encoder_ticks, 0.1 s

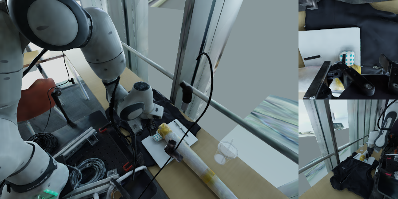R joints 3 29 -3 -141 1 176 4, 481 -1 107, 7 -1 -100, 8 100 0, 74. Camera 210 -383 804, 43 58 -69, 81 -59 0
2084,2380,2014,449,2061,4051,2094,74

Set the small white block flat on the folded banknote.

2065,2410,2016,476,2064,4070,2086,74
